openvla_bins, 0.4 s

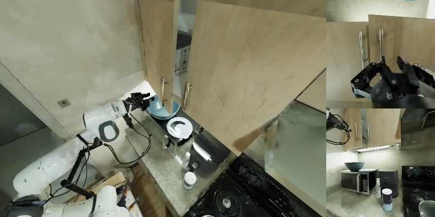R -72 -66 732, 81 -36 46, -58 -60 55, 39. Camera 1208, 0 -69 -72

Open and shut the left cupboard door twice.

165 121 135 128 118 118 114
